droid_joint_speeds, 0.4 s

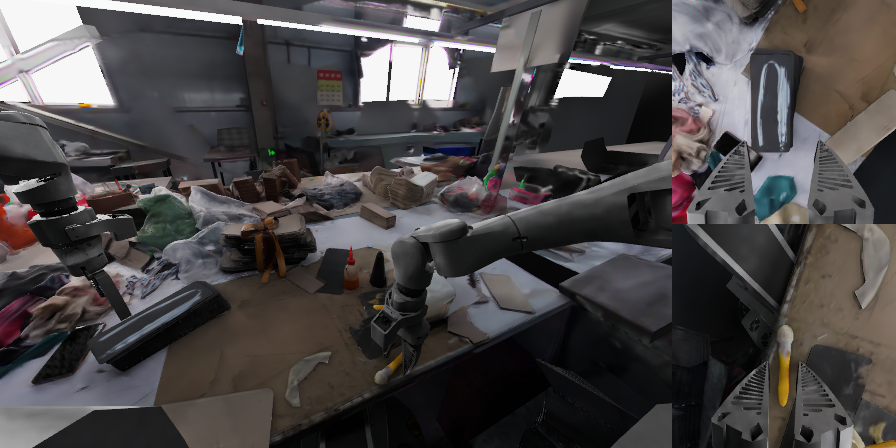R joints 9 -50 -119 -128 3 -38 62, 127 -133 15, 0 0 -100, 77 64 0, 49. L joints -60 72 159 -87 -39 58 -64, 173 552 173, -1 -1 -100, -55 -84 1, 119. Base. Camera -239 23 587, 90 -1 -45, -1 -100 0

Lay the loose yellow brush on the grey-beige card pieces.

[0.00, 0.00, 0.00, 0.00, 0.00, 0.00, 0.00, 0.92, 0.00, -0.01, 0.01, 0.00, -0.02, 0.00, 0.01, 0.00, 0.000, 0.000, 0.000]
